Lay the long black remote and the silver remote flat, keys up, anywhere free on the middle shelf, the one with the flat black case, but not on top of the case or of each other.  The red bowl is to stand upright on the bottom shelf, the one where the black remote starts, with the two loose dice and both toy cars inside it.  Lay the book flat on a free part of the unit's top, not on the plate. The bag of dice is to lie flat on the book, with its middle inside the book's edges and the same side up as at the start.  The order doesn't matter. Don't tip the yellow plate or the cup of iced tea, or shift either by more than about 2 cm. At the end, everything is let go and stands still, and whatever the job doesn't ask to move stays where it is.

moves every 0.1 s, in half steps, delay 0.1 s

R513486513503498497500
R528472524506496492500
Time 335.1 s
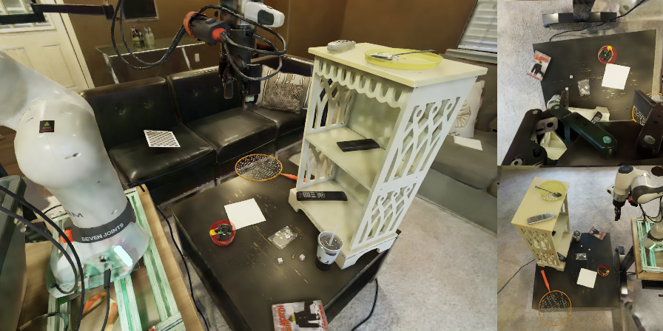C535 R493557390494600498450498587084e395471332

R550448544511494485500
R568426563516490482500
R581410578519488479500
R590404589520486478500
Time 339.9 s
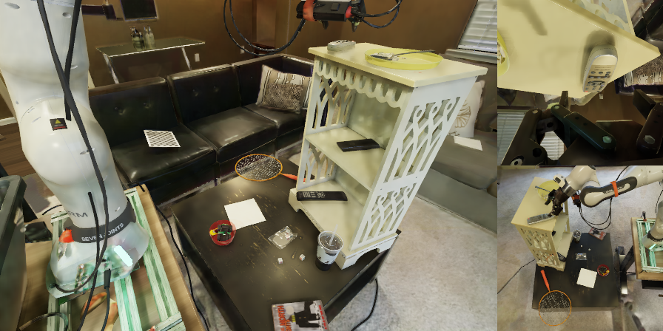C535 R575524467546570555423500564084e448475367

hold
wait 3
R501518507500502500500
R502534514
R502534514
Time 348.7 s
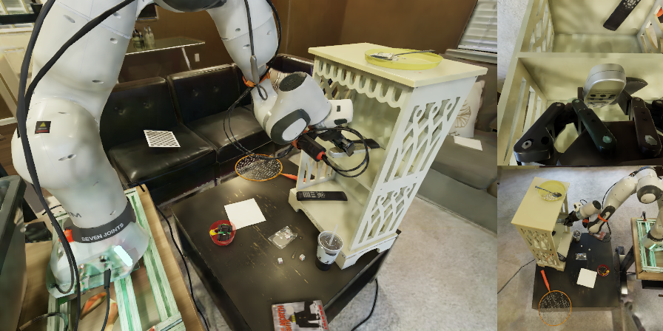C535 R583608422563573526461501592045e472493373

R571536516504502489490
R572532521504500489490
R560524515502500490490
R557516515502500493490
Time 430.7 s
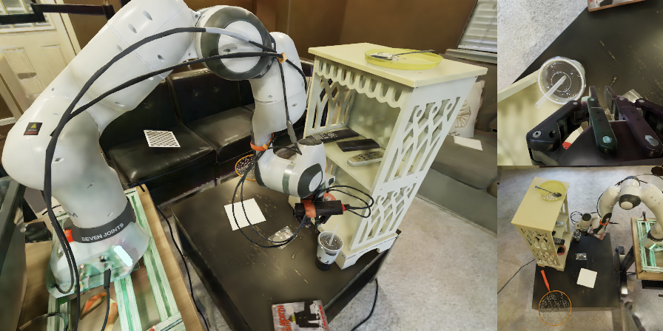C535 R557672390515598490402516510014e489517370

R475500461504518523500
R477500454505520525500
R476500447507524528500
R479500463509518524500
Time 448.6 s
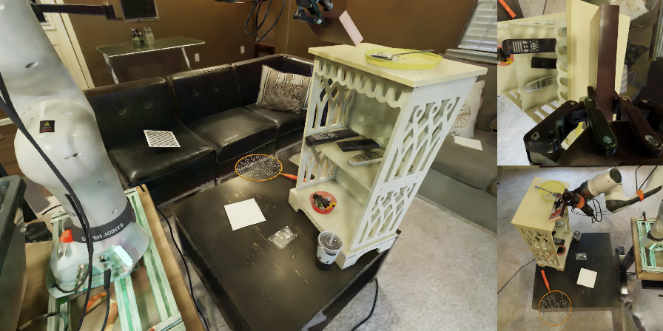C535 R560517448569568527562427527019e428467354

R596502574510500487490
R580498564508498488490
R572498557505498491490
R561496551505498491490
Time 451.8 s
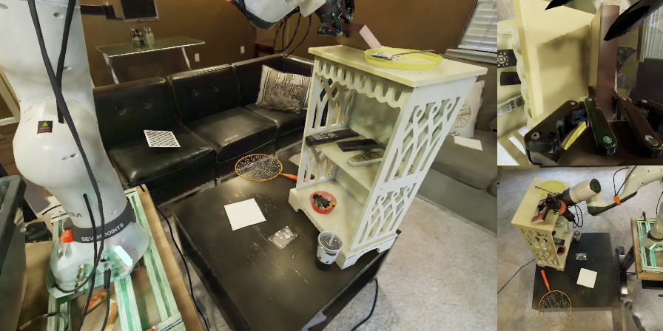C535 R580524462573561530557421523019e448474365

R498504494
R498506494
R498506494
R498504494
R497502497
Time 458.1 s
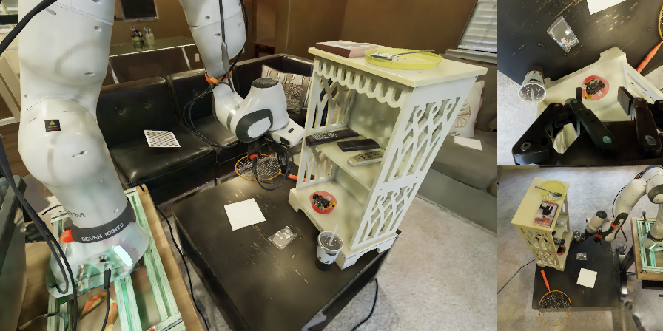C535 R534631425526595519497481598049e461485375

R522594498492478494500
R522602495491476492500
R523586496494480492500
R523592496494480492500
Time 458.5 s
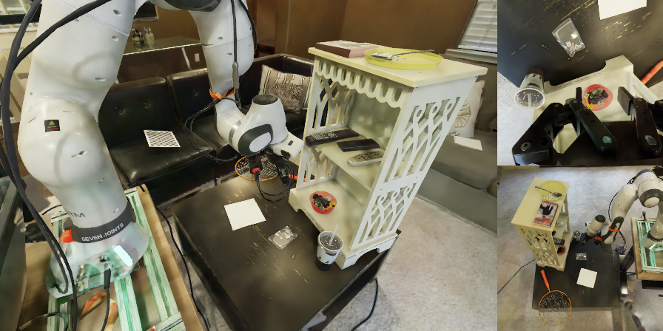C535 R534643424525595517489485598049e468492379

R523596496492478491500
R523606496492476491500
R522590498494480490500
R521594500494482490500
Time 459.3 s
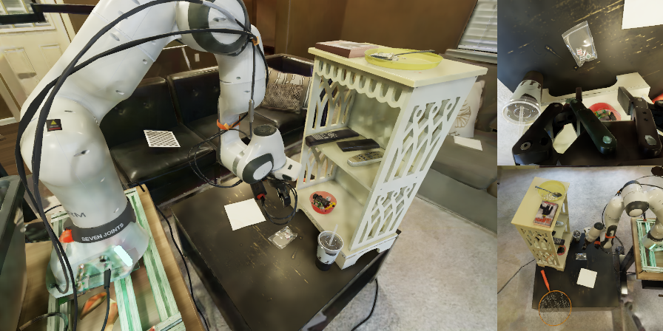C535 R535666421526596515475492596049e478510387

R521600503494482490500
R523608502494480490500
R521592503497484490500
R521596503497484490500
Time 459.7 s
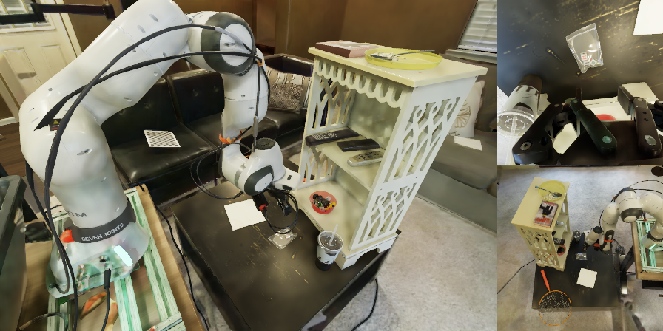C535 R535678421527595514470495595049e481521391

R522600505497484490500
R524608504495484488500
R521590506497484490500
R519588507498486488500e509600511
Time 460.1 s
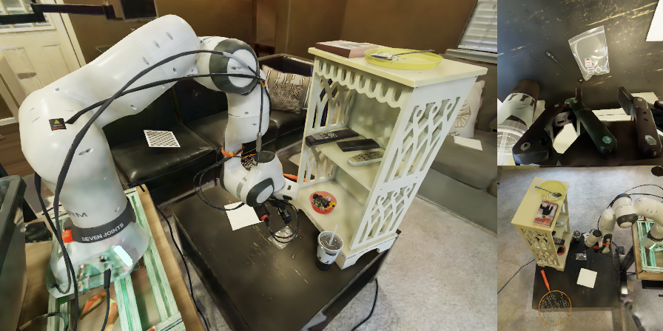C535 R537689420528595513466497594049e483533394

R519580507499486490500
R519574507499490490500
R516568507501492492500
R515556503502494493500
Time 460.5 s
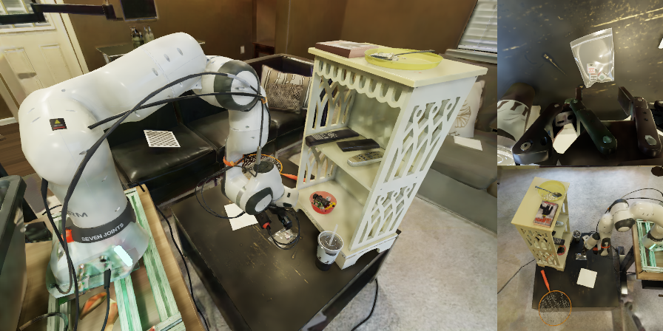C535 R538698421529595513462499593049e483542395

R513550503502494493500
R513544503502496493500
R513540503502496493500
R510538502502496493500
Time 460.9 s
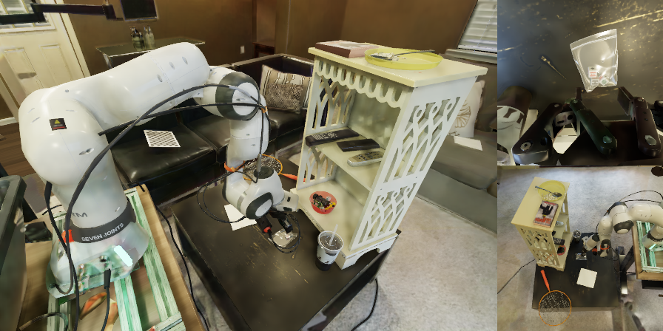C535 R539703421530594513461500592049e483548396

R508538501502496493500
R508538501501496494500
R507534499502496496500
R507528499502496496500
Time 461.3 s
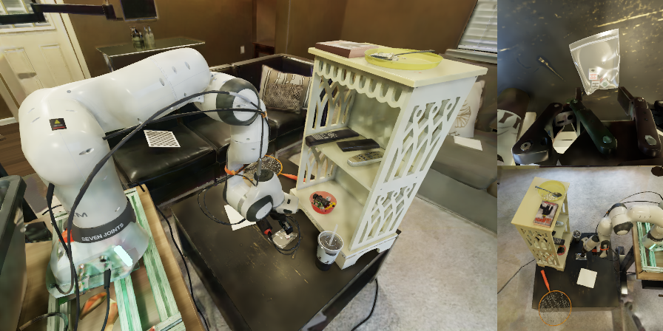C535 R540706422531594513461500592049e483551396

R506522498502496496500
R503520497502496496500
R503518497502496496500
R502516499
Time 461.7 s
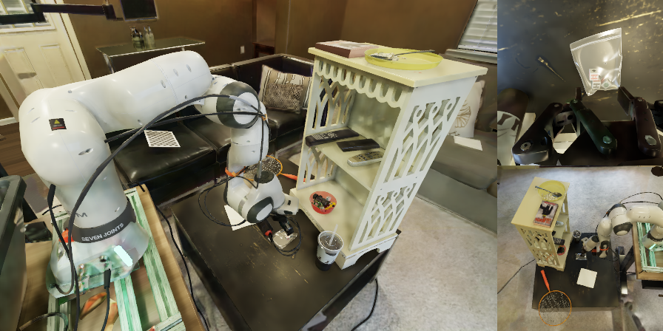C535 R540708422531594514460500592049e484553395

R502512499
R500506500
hold
hold
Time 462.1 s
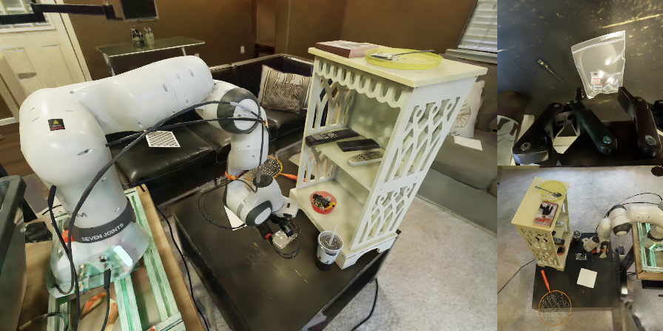C535 R540710421533593515459500591049e484556394

R501496502
R500496500
hold
R499496498
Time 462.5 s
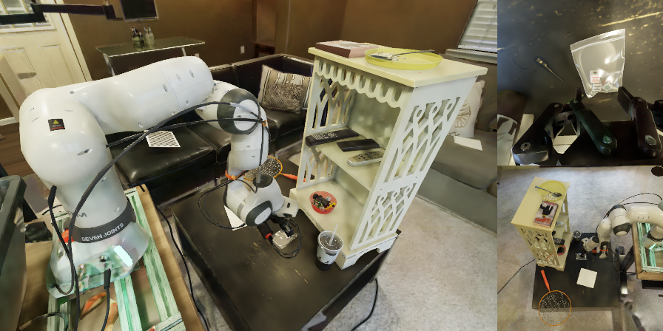C535 R541710422533593515459500591049e484556394

R499496498
R499498498
R499496498
R499496498
R499498498
R499498498
R497498497
R497498497
R497498497
R496498498
R496498498
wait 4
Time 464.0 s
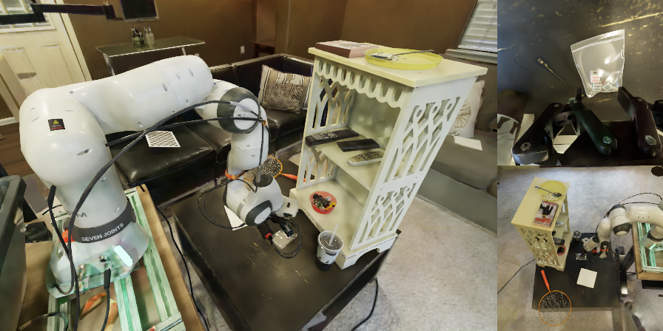C535 R541709422533593515460500591049e484555395

hold
R504518502498500501484
R508534504498500501484
R509536505500500500486
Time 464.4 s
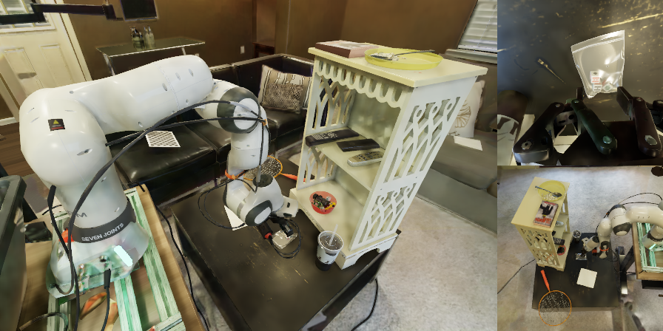C535 R540710421532594514460500591042e484555394

R514544507
R514548507
R515552506
R516548507
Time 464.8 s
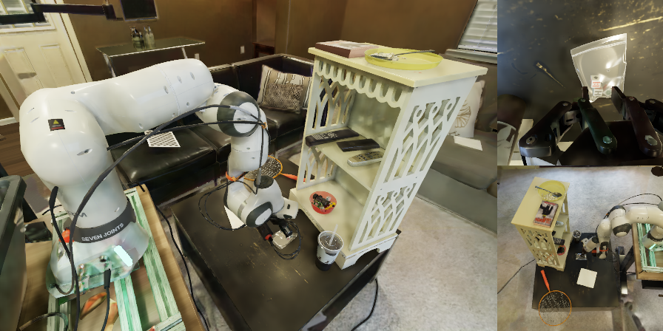C535 R540713422531594514459500591033e484558394

R518542506
R518538506
R518538506
R517538504
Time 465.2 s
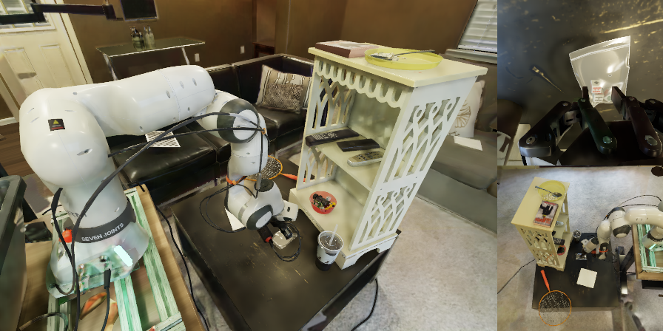C535 R541716422532594514459500591033e483562394

R515538503
R514532501
R513526503
R513522503
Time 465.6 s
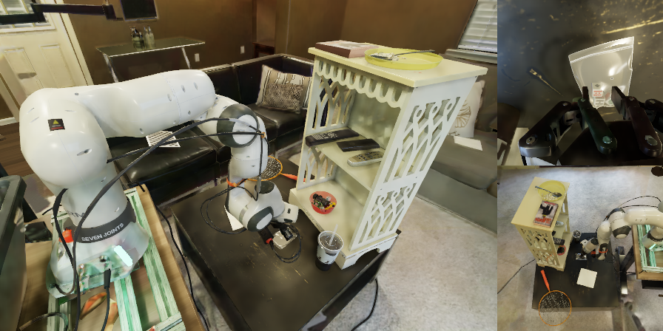C535 R541719422532594514459500591033e483564394

R511518501
R511518501
R510518499
R508516501
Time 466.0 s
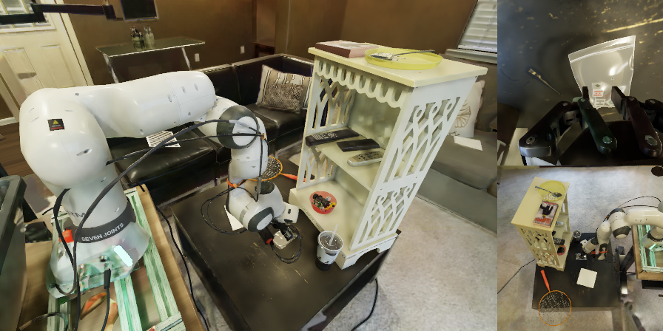C535 R542719423532594514459500591033e483566393

R506514501
R504508502
hold
hold
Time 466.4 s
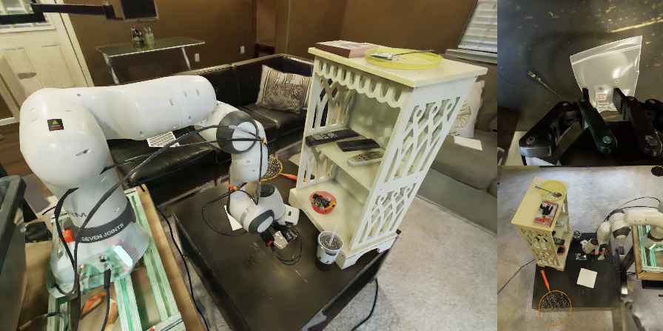C535 R543722422532593515459500591033e483568393

R498496501
R497496500
R497496500
R497496500
R497496500
R497496500
R497496500
R497496500
R497496500
R497496500
R497496500
R496496498
R496498498
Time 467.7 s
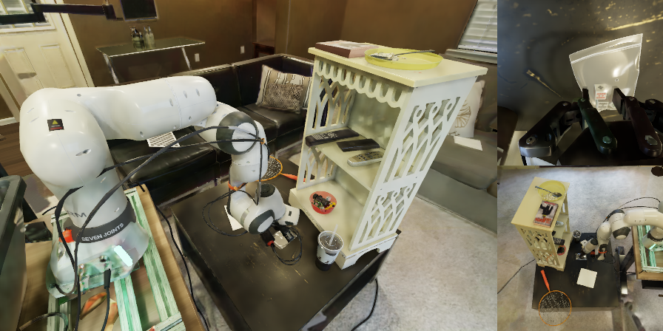C535 R543722423533593515460500592033e482568393

hold
hold
hold
hold
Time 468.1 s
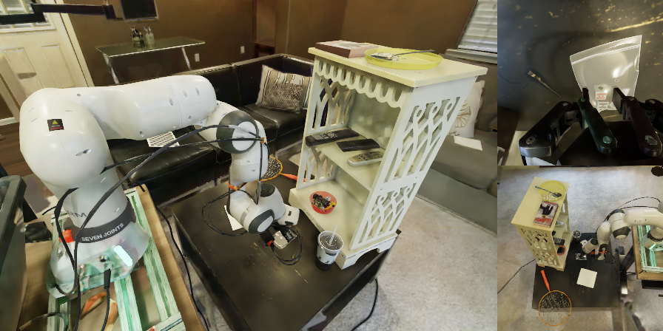C535 R543721422532593515460500592033e483568393

hold
hold
R501500502500500500466
R501498502500500500466
R501498502500500500469
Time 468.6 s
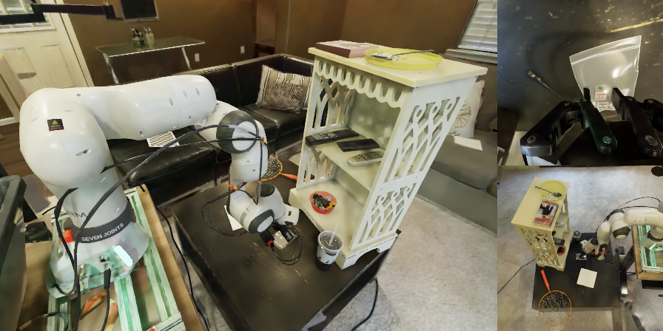C535 R543721422532593515460500592026e483568393

R501498502500500500479
R500498500500500500488
R500498500500500500490
R500478500500500500490
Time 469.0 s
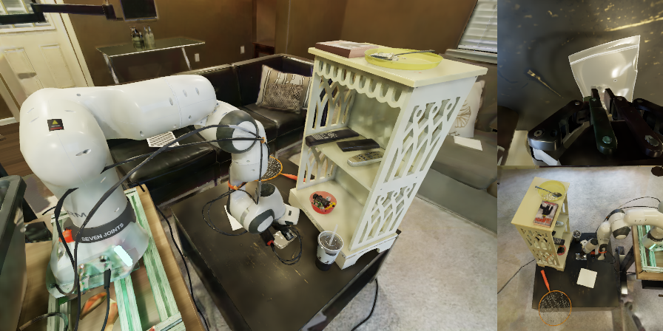C535 R543721423532593515460500592009e483567393

R500456500500500500490
R500418503
R498386504
R496358508500498503490
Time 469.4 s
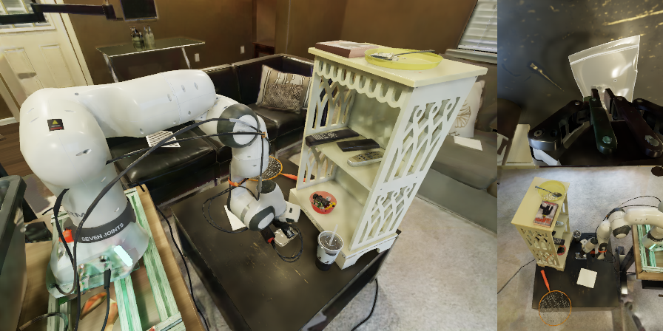C535 R544716423532593515460500592009e483562393

R492340509
R486330509499494506490
R481330508498494507490
R477330506499492508490
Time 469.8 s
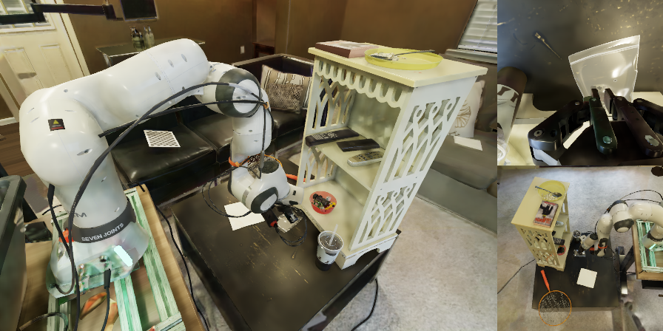C535 R546695426533593516460498592009e484542394

R478332505499492508490
R478334505498492507490
R483334504498492507490
R484334506499492506490
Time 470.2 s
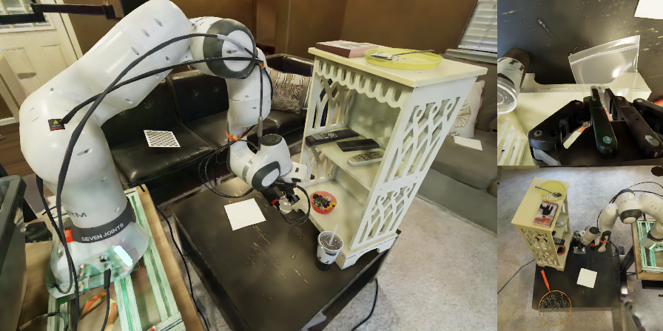C535 R544671429530594517459497591010e480520391

R487334506498490504490
R488334507500490503490
R491334508498490501490
R494334508500490500490
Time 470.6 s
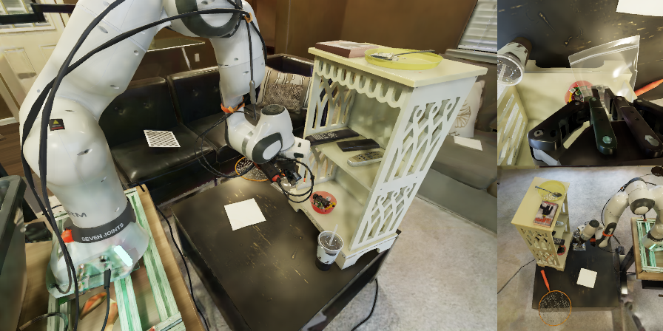C535 R543648432528594518458496591010e472500385

R495334507500490500490
R496334508499490498490
R499334508499492498490
R501334510499492496490
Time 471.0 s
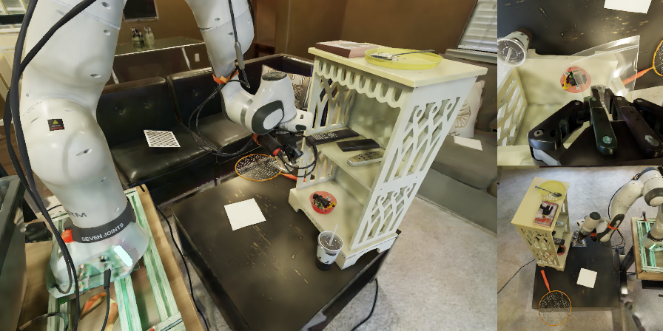C535 R542625435527594519456495590010e461486377

R502334512499492496490
R503336513501492494490
R504336515499492493490
R506338516499492493490
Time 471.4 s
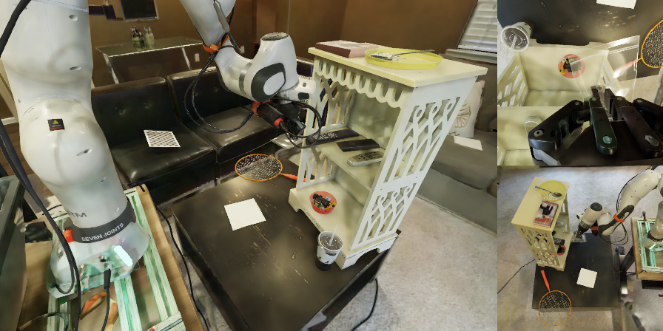C535 R541602437527594520455494589010e449476368

R508336519499492493490
R514336523499492493490
R521334525499492493490
R526334528498492491490
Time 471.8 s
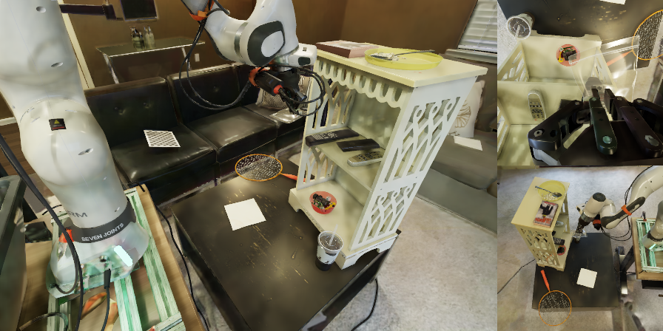C535 R539579440529594521453495588010e438470360

R530334530498494491490
R535336533498494491490
R540338535499494490490
R551342539499494490490
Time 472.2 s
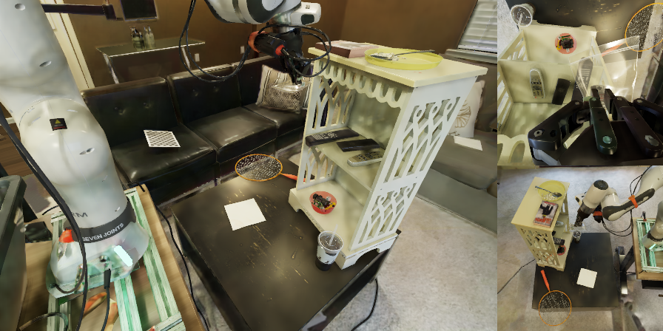C535 R540556443530593522451495587010e432468356

R559344542497494490490
R574358548497494490490
R587370555497494490490
R603400560496494493490
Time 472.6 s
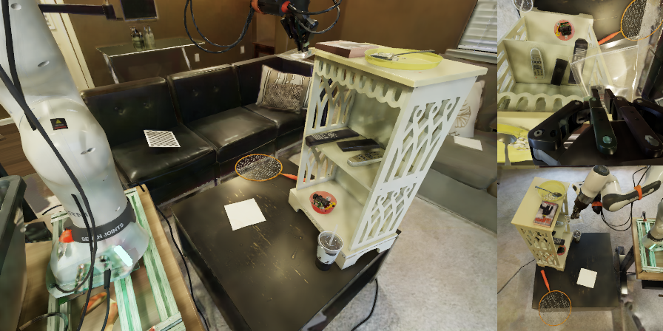C535 R543533448533592523450496587010e431468356

R614428564495494494490
R608454558495496494490
R616472557496496495490
R621482555496496495490
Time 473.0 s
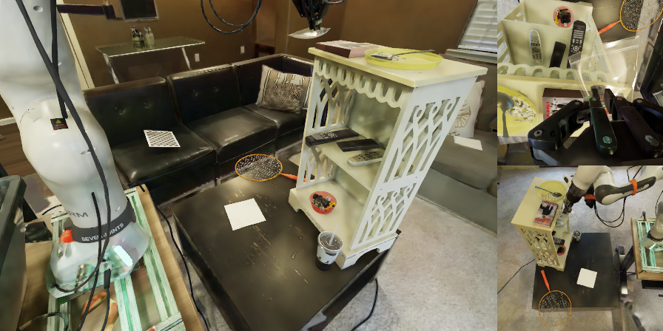C535 R552522454534591523449497586009e438471362

R616486549496496495490
R621496548498496494490
R619506546498496494490
R614510543498496494490
